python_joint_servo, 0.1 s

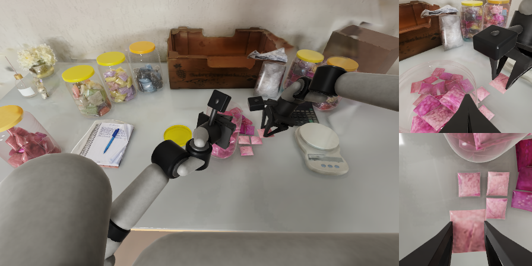R joints -58 47 -64 -89 9 23 -62, 528 -157 117, -2 31 -95, 100 2 -1, 33. L joints 7 34 -30 -142 18 33 3, 492 -26 200, 76 -61 -23, -63 -78 0, 0. Torso joints 560. Base. Camera 65 60 586, 69 0 -72, 1 -100 0
right.servo_j([-1.010, 0.815, -1.116, -1.557, 0.163, 0.393, -1.079])
right.gripper.move(0.033)
left.servo_j([0.130, 0.590, -0.525, -2.473, 0.316, 0.577, 0.059])
left.gripper.move(0.000)
torso.move(0.560)
base.move(0.000, 0.000, 0.000)

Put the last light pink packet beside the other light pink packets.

right.servo_j([-0.942, 0.800, -1.092, -1.494, 0.162, 0.331, -1.052])
right.gripper.move(0.030)
left.servo_j([0.137, 0.595, -0.526, -2.464, 0.320, 0.588, 0.059])
